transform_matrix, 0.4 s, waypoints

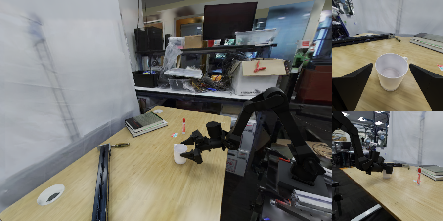R 469 161 79, 82 49 -30, 52 -86 1, 86. Camera 181 636 545, 58 -71 -40, -78 -62 -4
matrix: 0.256 0.517 0.817 0.469 0.161 -0.856 0.491 0.161 0.953 0.006 -0.303 0.079; gripper: 0.086

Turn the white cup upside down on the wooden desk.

matrix: 0.256 0.515 0.818 0.475 0.163 -0.857 0.489 0.165 0.953 0.008 -0.303 0.045
